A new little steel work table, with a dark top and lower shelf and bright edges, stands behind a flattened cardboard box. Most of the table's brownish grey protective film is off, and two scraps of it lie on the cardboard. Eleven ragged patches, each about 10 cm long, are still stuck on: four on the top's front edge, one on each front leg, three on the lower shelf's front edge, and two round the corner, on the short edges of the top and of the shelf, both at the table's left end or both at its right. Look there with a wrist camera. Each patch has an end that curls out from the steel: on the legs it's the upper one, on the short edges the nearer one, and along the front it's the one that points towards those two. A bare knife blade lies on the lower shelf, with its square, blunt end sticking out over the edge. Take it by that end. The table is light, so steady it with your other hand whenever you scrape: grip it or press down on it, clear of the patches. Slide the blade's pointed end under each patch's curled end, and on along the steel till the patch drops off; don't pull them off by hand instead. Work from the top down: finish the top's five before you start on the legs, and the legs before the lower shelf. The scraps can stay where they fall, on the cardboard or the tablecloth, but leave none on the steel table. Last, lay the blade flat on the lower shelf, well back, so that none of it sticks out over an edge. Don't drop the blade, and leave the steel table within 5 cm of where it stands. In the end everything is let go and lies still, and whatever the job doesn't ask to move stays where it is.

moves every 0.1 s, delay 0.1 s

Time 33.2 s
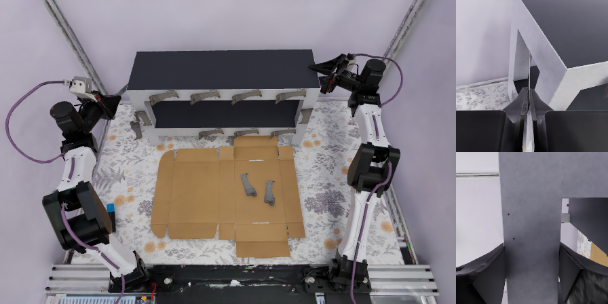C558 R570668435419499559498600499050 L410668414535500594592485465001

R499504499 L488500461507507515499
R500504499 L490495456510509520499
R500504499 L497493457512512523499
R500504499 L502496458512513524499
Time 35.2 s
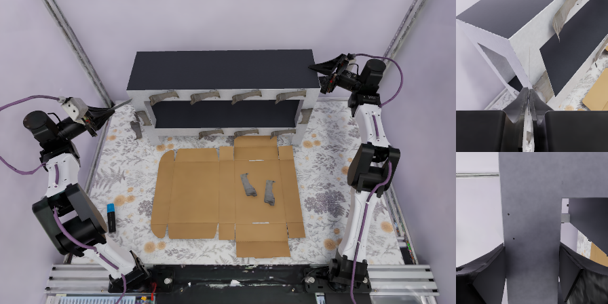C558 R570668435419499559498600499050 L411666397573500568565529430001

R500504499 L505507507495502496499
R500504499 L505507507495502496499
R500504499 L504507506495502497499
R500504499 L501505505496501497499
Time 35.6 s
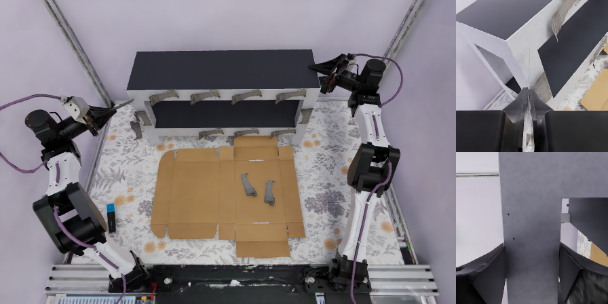C558 R570668435419499559498600499050 L412667398574500567564528429001

R499504499 L500502502497500498499
R499504499
R499504499
R500504499
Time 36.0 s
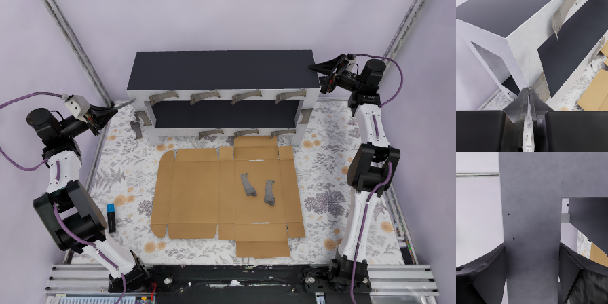C558 R570668435419499559498600499050 L412668399575500567564525428001

R500504499
R500504499
R500504499 L510499505500505500499
R500504499 L519500510501511500499
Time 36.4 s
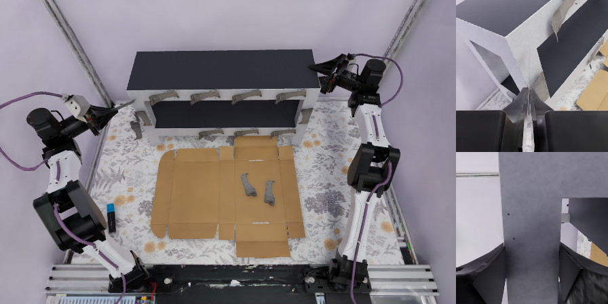C558 R570668435419499559498600499050 L412668399575501567565524427001

R499504499 L532498513501515500499
R499504499 L540499513501516500499
R499504499 L543495509501514500499
R500504499 L541490507503511501499
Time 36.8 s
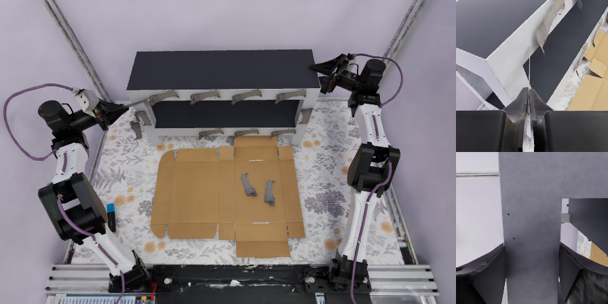C558 R570668435419499559498600499050 L422668402584501554553521418001

R500504499 L530491505503507501499
R500504499 L521494504506504502499
R499504499 L515497504508503503499
R499504499 L513498503511502505499
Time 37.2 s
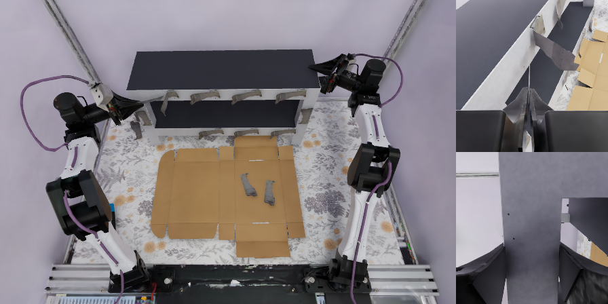C558 R570668435419499559498600499050 L433666403589500545544524414001

R500504499 L514499503514503507499
R500504499 L509499502512501506499
R500504499 L506500500517501508499
R499504499 L504499497521500510499
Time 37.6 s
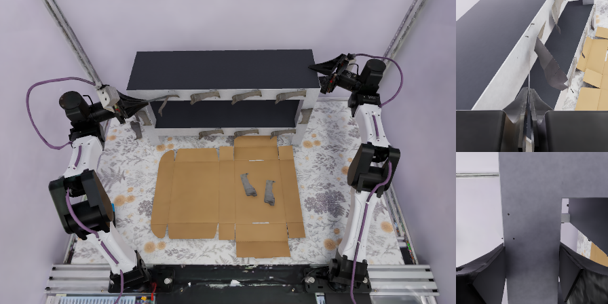C558 R570668435419499559498600499050 L437665403590500543540533415001

R499504499 L503499495526500512499
R499504499 L503498493529499514499
R500504499 L503494492532499514499
R500504499 L503491491533499515499
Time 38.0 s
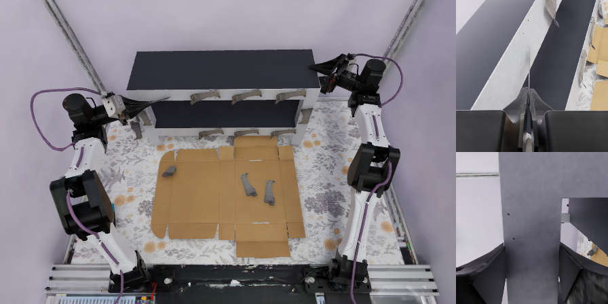C558 R570668435419499559498600499050 L438667403591500541535551421001

R500504499 L504492491523499510499
R500504499 L504493492514499506499
R499504499 L505495493500499500499
R499504499 L505497493490499495499
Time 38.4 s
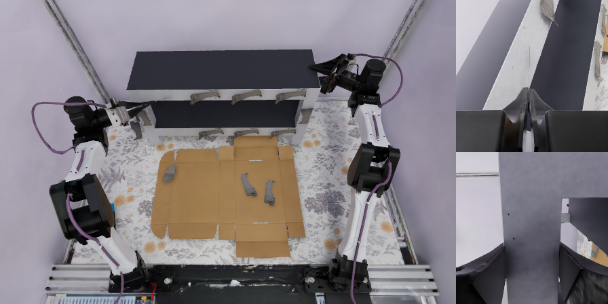C558 R570668435419499559498600499050 L439666402591500540530567432001

R499504499 L504498494489498495499
R500504499 L502496495492498496499
R500504499 L501495496496498498499
R500504499 L500494496
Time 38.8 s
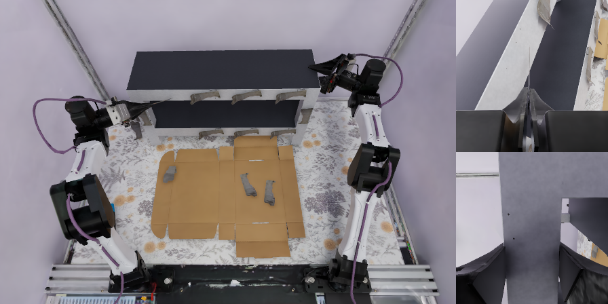C558 R570668435419499559498600499050 L440667401592500540532560426001

R500504499 L500493496
R499504499 L500493496
R499504499 L500493496
R499504499 L500496497
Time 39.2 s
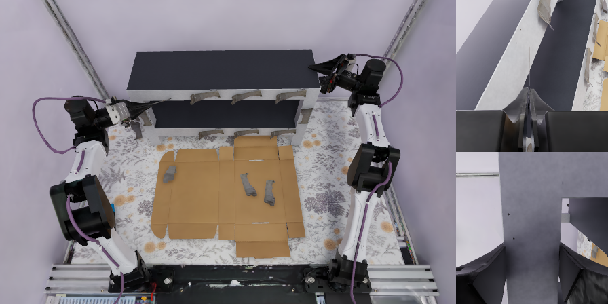C558 R570668435419499559498600499050 L440666401591500541533559426001

R500504499
R500504499 L500505500
R500504499 L499507501
R499504499 L500505501
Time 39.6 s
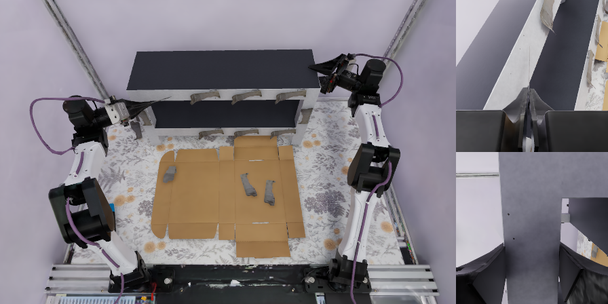C558 R570668435419499559498600499050 L441664400591500542533560427001

R499504499 L500503501
R499504499 L500503501
R500504499 L500503501
R500504499 L500502501
R500504499 L500502501
R499504499 L500502501
R499504499 L502504503493501497499
R500504499 L504506504485501493499
R500504499 L507508506479501490499
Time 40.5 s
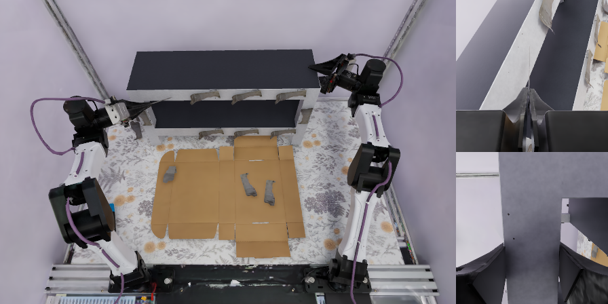C558 R570668435419499559498600499050 L441665400591500542534557425001

R500504499 L508508508475501489499
R499504499 L510503511477501489499
R499504499 L511498512479501490499
R500504499 L519496514485501492499
